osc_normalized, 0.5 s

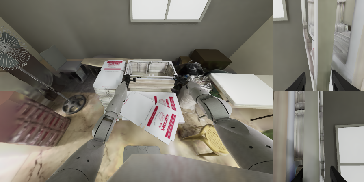R 852 -382 221, 82 57 -10, 13 -1 99, 32. L 867 175 224, 97 -7 -25, -25 1 -97, 33. Base. Camera 160 61 860, 60 1 -80, 1 -100 -1

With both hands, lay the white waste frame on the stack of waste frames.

[-0.082, -0.026, 0.000, 0.019, 0.372, -0.031, -0.20, -0.103, -0.011, 0.169, 0.019, 0.236, -0.010, -0.21, 0.000, 0.000, 0.002]
